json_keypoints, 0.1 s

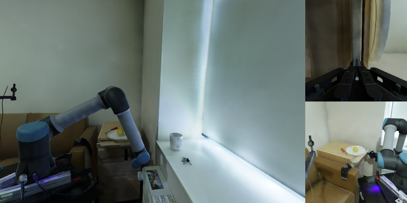R 685 42 -8, 64 77 0, 0 0 100, 1. Camera -195 -844 549, 79 60 -13, 61 -79 2
{"arm": {"points": [608.6, -50.5, -7.4, 685.3, 41.9, -18.3, 685.3, 41.9, 2.8]}}

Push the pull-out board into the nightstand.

{"arm": {"points": [618.1, -38.8, -7.7, 694.9, 53.4, -17.9, 694.8, 53.5, 2.1]}}
